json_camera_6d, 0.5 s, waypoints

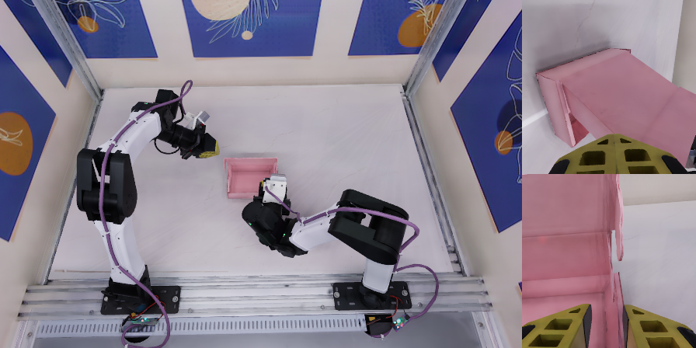R 34 26 983, 6 -72 69, 100 8 0, 23. L -130 -65 989, 78 31 54, 62 -36 -70, 0. Camera 955, 0 -51 -86
{"right": {"position": [0.034, 0.026, 0.983], "rotation": [0.054, -0.686, -0.726, 0.997, 0.079, 0.000], "gripper": 0.023}, "left": {"position": [-0.130, -0.065, 0.989], "rotation": [0.026, -0.881, 0.473, 0.623, -0.356, -0.696], "gripper": 0.000}}

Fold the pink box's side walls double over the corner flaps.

{"right": {"position": [0.035, 0.016, 0.995], "rotation": [0.033, -0.702, -0.712, 0.998, 0.056, -0.010], "gripper": 0.024}, "left": {"position": [-0.130, -0.065, 0.989], "rotation": [0.025, -0.881, 0.472, 0.625, -0.355, -0.695], "gripper": 0.000}}
